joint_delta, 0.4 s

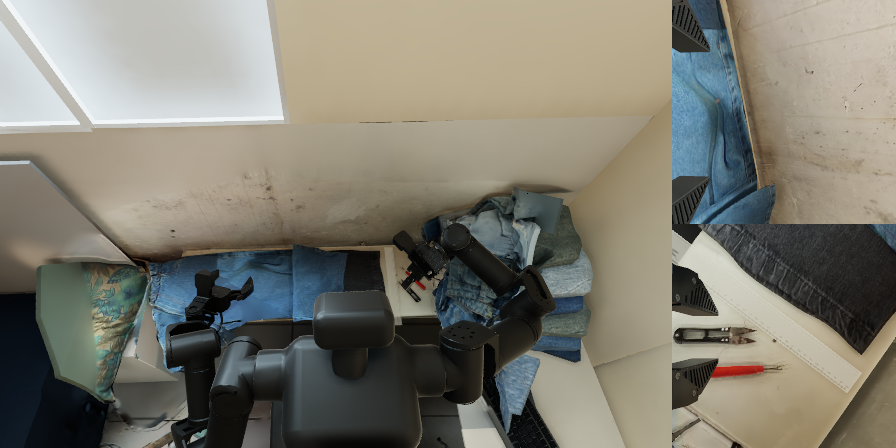R joints -45 -59 48 -107 -134 85 -65, 358 -262 71, 8 3 -100, 58 -81 2, 43. L joints 28 16 37 -149 15 63 -36, 381 344 141, 80 -21 -57, -26 -97 1, 108. Camera -134 41 1251, 53 -3 -84, -4 -100 1

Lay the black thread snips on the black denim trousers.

R414502611528485507521497
